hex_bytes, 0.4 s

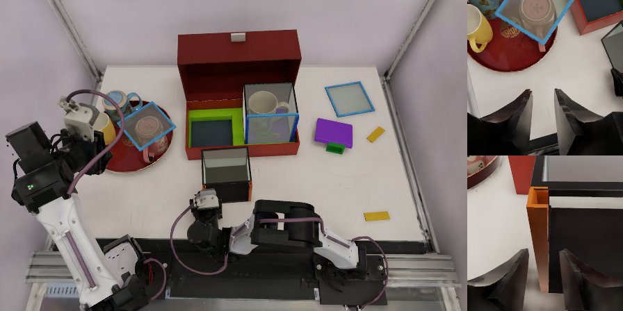R -99 940 391, -13 7 99, 99 2 13, 36. L -324 675 390, 22 57 79, 96 1 -27, 26. Camera 981, -1 87 49, 100 1 0

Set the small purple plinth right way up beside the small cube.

9587E95F08FD6487E4949800800800800800800B30
